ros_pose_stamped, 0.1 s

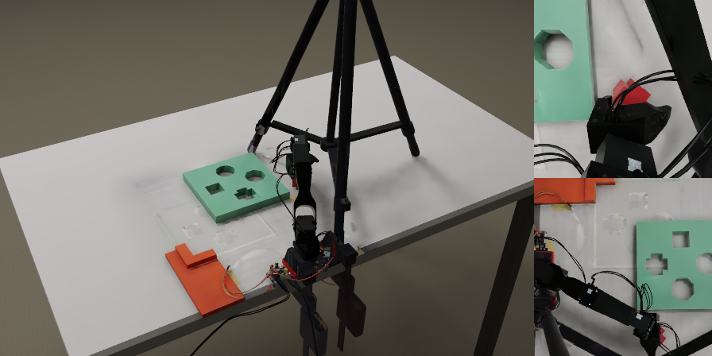R 190 -101 40, 21 -9 -97, -1 -100 9, 58. Camera -804 525 872, 71 -39 -59, -48 -88 0
pose: {position: {x: 0.1900, y: -0.1007, z: 0.0401}, orientation: {x: 0.993, y: -0.003, z: 0.106, w: 0.046}}
gripper: {position: 0.0576}

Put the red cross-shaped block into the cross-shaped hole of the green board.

pose: {position: {x: 0.1928, y: -0.1000, z: 0.0400}, orientation: {x: 0.990, y: -0.066, z: 0.116, w: 0.042}}
gripper: {position: 0.0586}
